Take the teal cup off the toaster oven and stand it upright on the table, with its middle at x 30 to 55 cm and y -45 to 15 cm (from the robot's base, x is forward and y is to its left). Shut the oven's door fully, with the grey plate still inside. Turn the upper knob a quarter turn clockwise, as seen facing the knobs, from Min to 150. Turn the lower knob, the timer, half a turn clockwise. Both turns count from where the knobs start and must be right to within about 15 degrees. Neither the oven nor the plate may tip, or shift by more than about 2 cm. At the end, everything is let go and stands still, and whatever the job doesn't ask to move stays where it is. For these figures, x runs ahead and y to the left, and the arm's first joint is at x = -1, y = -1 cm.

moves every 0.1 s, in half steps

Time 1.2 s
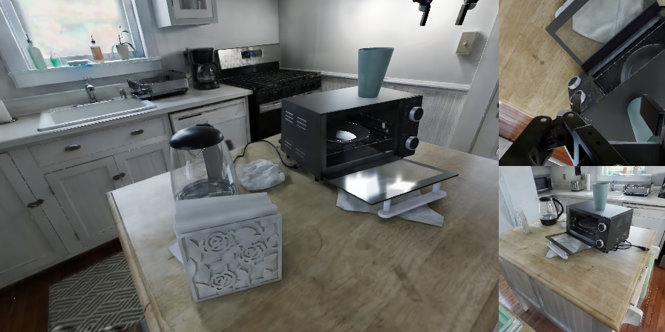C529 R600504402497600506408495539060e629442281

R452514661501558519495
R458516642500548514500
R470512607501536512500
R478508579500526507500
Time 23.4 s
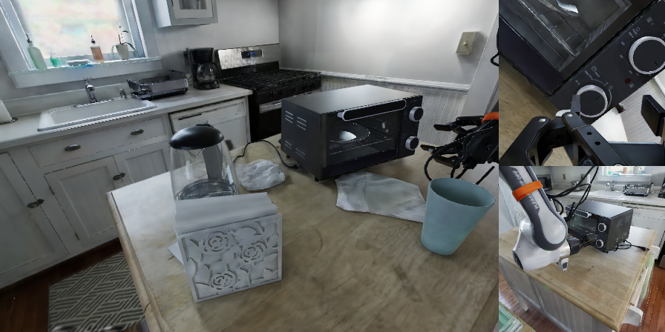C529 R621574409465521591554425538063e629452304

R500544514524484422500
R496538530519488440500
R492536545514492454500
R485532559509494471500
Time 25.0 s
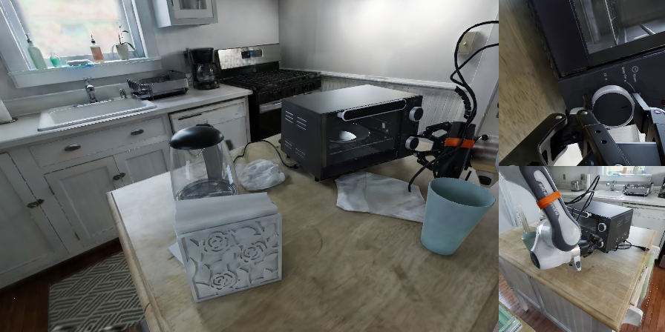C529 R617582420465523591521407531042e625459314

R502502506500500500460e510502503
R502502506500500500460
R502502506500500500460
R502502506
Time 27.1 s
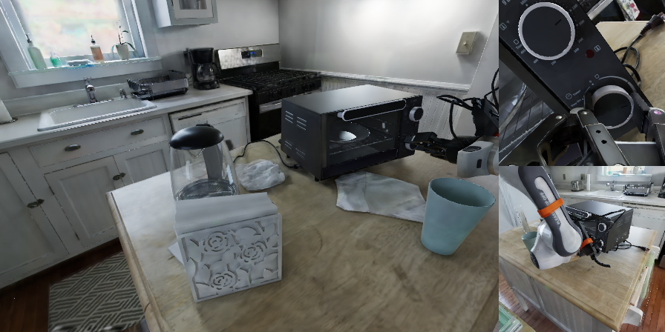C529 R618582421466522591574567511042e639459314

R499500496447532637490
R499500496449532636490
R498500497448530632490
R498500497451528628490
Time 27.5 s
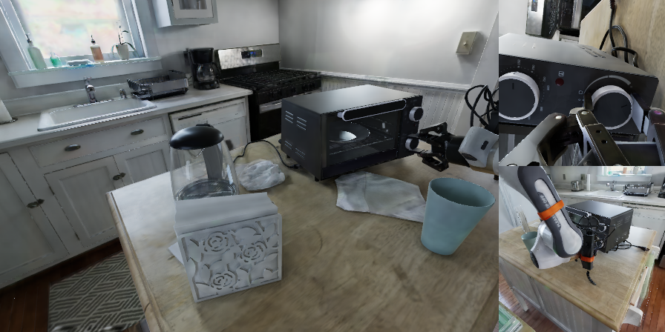C529 R618582421466522591516597482042e643459313

R498498497462522602490
R498498497471516577490
R498498497483508549522
R498498497489504530522e515500497
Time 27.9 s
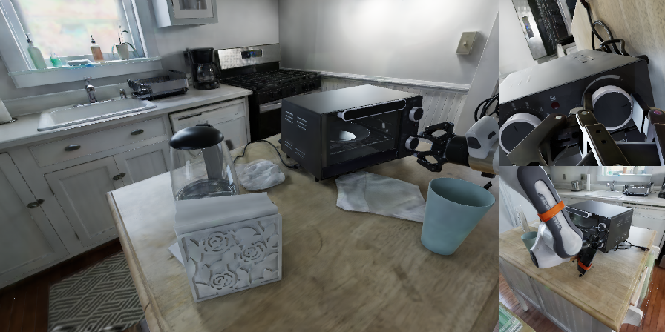C529 R618582421467523592480593470045e646459313

R499498496494500516522
R499498496495500511516
R506496477496498508509
R509492457497498507500
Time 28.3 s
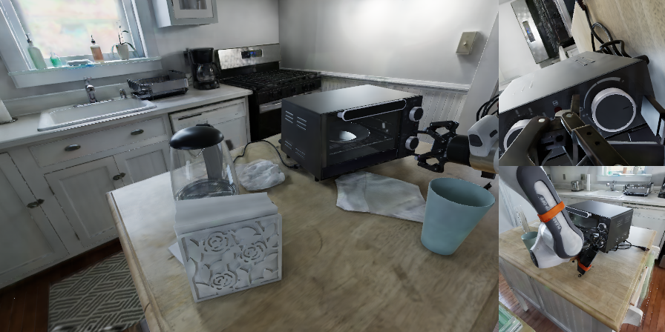C529 R619582421467523592476592468065e647459312

R519474423499496506511
R530452393501496504508
R533424384502498503516
R533404387503498505509
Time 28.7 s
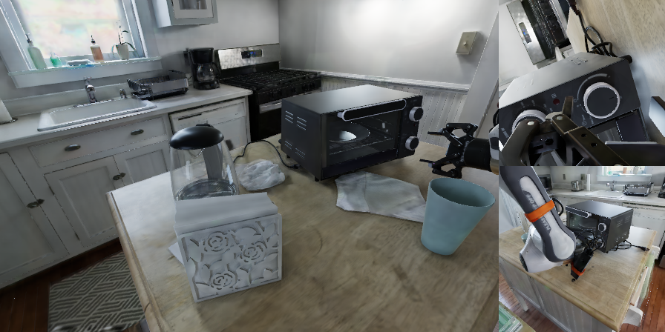C529 R624581411467525591475591466081e647455307

R519408406505498504511
R508416424505496504500
R498438445505496504500
R494458460503496505500
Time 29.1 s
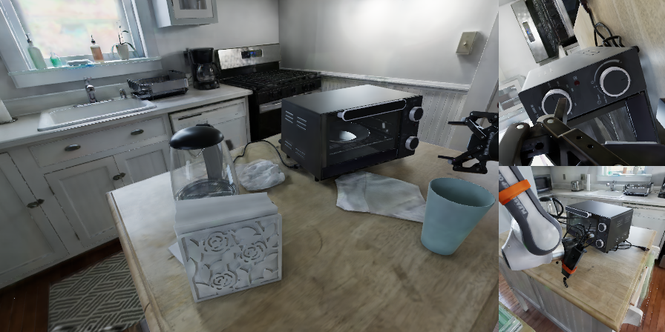C529 R626572403467524591476591467088e644448296

R495472472503498505500
R494478477503498505500
R495480482503498505500
R496480483503498505500
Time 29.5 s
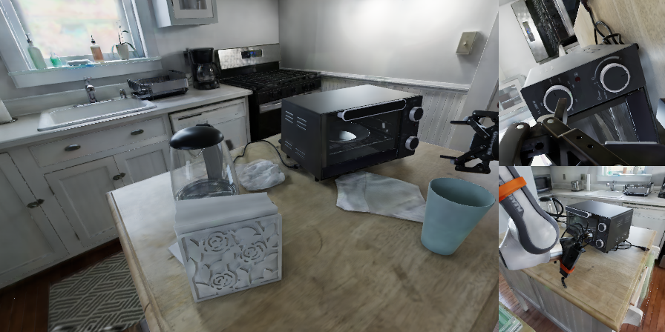C529 R626572402466524591475591467088e643447294

R495480486503498505500
R499482488
R501488492
R502494496
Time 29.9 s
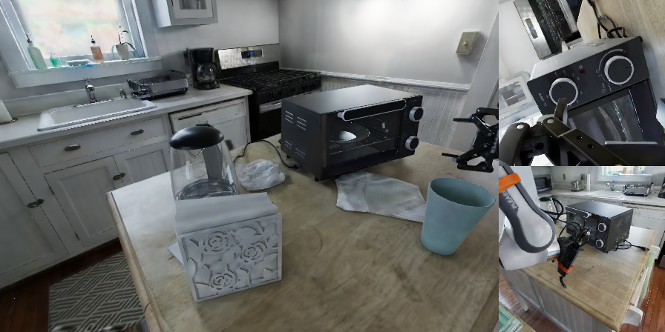C529 R625569400465523591474591468088e642446292

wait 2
R498504504
R498504504
R498504504
R498504504
R498504504
R498504504
R498504504
R498504504
R498504504
R498504504
R501504504
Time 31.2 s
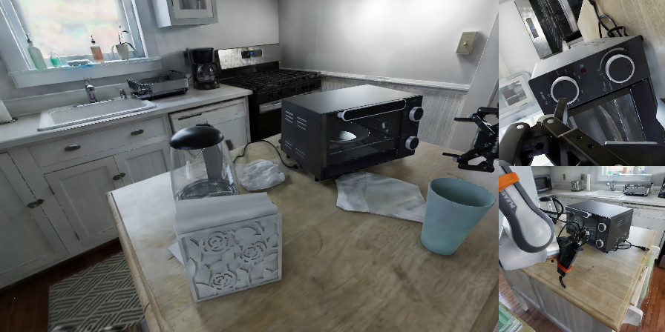C529 R625569399465522591474591468088e641446291

R501504504
R502502503
hold
hold
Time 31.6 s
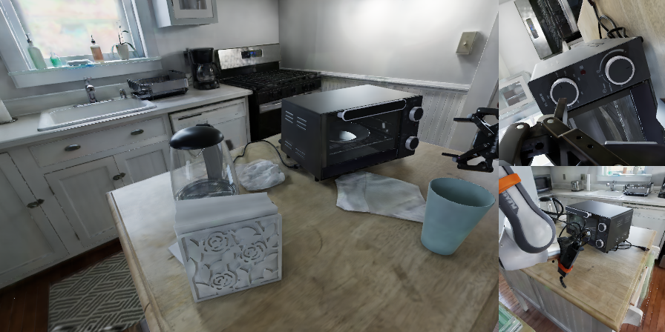C529 R626569400465522591474591468088e642446292

hold
hold
hold
hold
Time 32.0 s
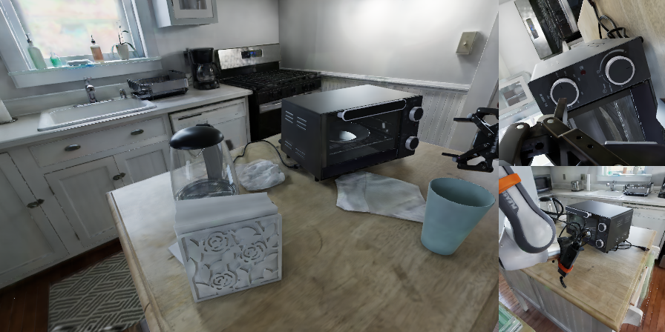C529 R626569400465522591474591468088e642446292

hold
hold
hold
hold
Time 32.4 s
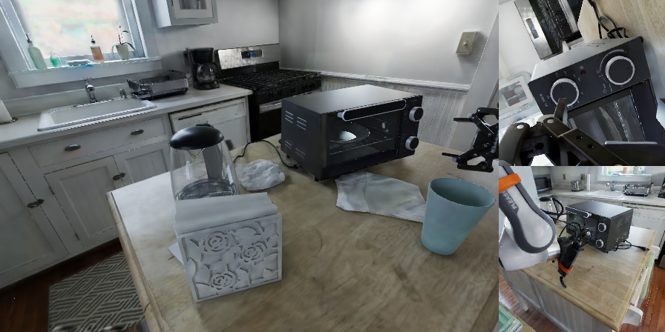C529 R626569400465522591474591468088e642446292

hold
hold
hold
hold
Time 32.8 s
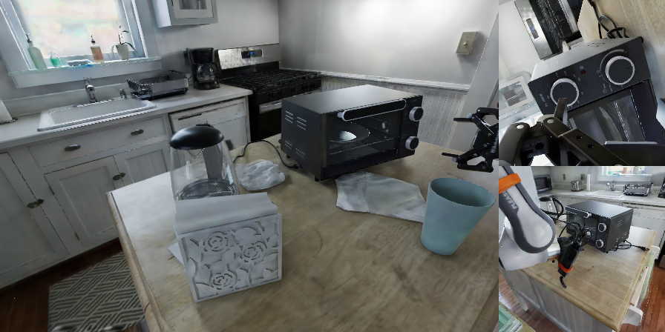C529 R626569400465522591474591468088e642446292

done
